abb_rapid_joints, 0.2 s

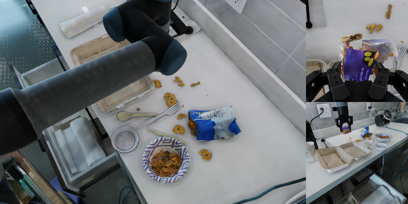R joints -189 -65 80 -104 -90 10, 668 31 135, -1 0 -100, -33 -95 0, 60. Camera 265 -299 815, 35 30 -89, 65 -76 0
MoveAbsJ [-188.9,-65.3,79.6,-103.9,-90.0,10.1], vmax, fine, tool0;
g_MoveTo 59.7;

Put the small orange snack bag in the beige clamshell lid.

MoveAbsJ [-186.3,-73.2,84.0,-100.5,-90.0,12.6], vmax, fine, tool0;
g_MoveTo 30.1;
